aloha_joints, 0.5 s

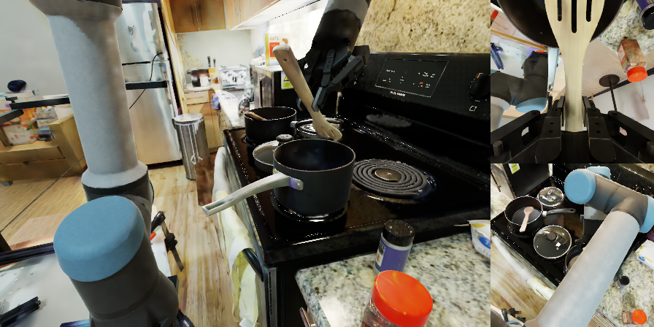R joints -173 -84 83 -51 -112 -25, 369 86 310, -53 -44 -73, 64 -77 0, 20. Camera 181 -315 404, 13 89 -44, 98 -18 -8
[-3.023, -1.461, 1.453, -0.895, -1.953, -0.439, 0.23]

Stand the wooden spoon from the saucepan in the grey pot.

[-3.001, -1.376, 1.670, -1.191, -1.940, -0.423, 0.00]
